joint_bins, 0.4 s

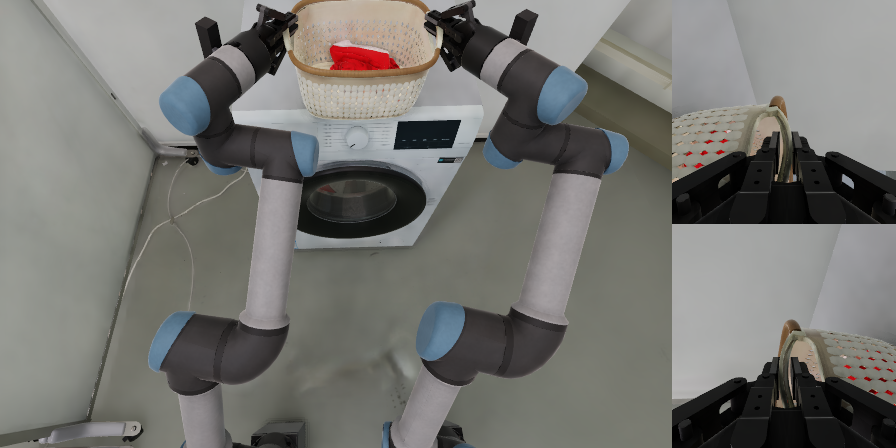R joints -196 -52 23 -140 -42 79, 842 -155 1031, 83 53 -13, -8 -12 -99, 10. L joints -191 -51 21 -143 -110 -85, 842 126 1034, 84 -53 -12, 8 -10 99, 11. Camera 224 58 1468, 41 -1 -91, -4 -100 0

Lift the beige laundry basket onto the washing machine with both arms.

128 129 128 127 128 128 1 128 129 127 127 128 128 1
